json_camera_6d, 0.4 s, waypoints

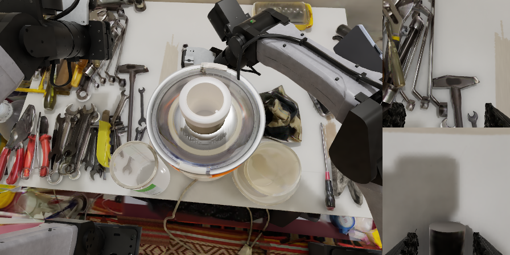R 37 -115 651, -42 27 87, 8 -94 33, 39. L -195 -183 511, 9 -33 94, 99 7 -8, 56. Camera 600, -4 -33 -94
{"right": {"position": [0.037, -0.115, 0.651], "rotation": [-0.904, -0.209, -0.373, 0.082, -0.941, 0.329], "gripper": 0.039}, "left": {"position": [-0.195, -0.183, 0.511], "rotation": [0.040, -0.941, -0.337, 0.995, 0.069, -0.075], "gripper": 0.056}}

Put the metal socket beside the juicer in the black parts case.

{"right": {"position": [0.037, -0.116, 0.652], "rotation": [-0.906, -0.209, -0.369, 0.084, -0.941, 0.326], "gripper": 0.025}, "left": {"position": [-0.195, -0.183, 0.511], "rotation": [0.040, -0.941, -0.337, 0.995, 0.070, -0.075], "gripper": 0.056}}
